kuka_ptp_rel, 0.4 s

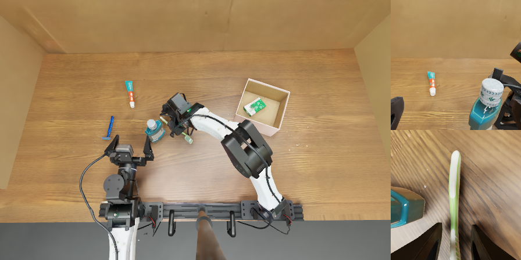R joints 42 129 90 -30 -14 -2, 351 114 18, 10 42 -90, 73 -64 -22, 32. L joints 2 1 2 -5 4 -2, 247 241 193, 100 -4 -8, -4 -100 2, 100. Camera 32 23 908, 32 0 -95, -2 -100 0

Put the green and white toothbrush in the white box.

R: PTP_REL {A1 -0.03, A2 -0.37, A3 -0.38, A4 -0.01, A5 -0.07, A6 0.06}
R: GRIP(19.6)
